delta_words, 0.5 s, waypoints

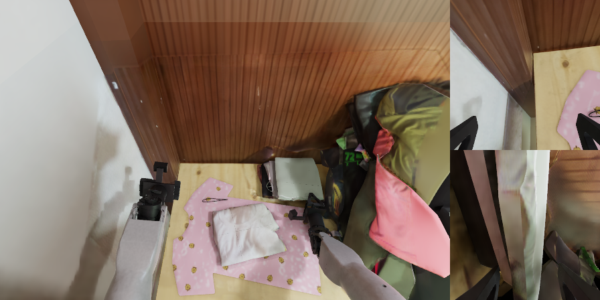R 373 891 466, 7 15 99, 1 -99 15, 53. L -234 717 443, -9 59 80, 99 17 -2, 89. Base. Camera 971, 0 77 64, 100 0 0

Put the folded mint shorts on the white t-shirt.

R left 11 up 16 away 12 ccw 1 tipleft 1 open 2 B500500500
